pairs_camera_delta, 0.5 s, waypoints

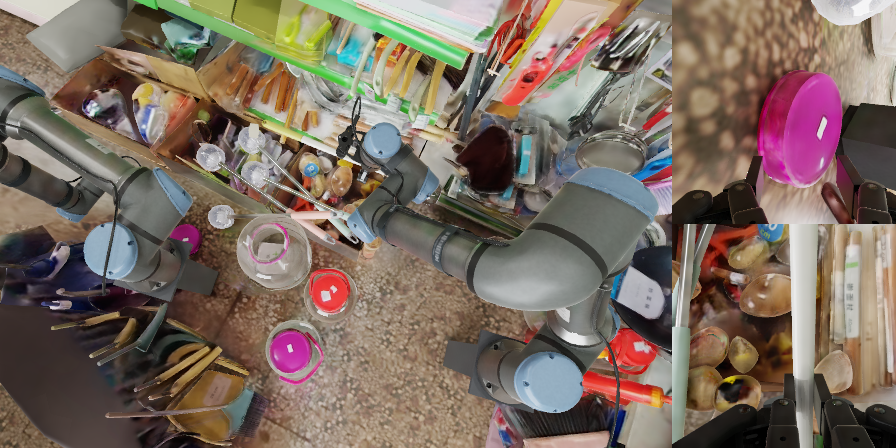R 91 -169 1161, -4 3 100, 42 -91 5, 14. L -632 -2 1493, 60 67 44, 44 19 -88, 52. Camera 1509, 0 -24 -97

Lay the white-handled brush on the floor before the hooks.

R: position x=+43 y=+78 z=-19 rotation rx=+0.1 ry=-7.2 rz=-28.7 grip=-14 | L: position x=+22 y=-66 z=-107 rotation rx=+6.9 ry=-6.0 rz=+2.9 grip=-1
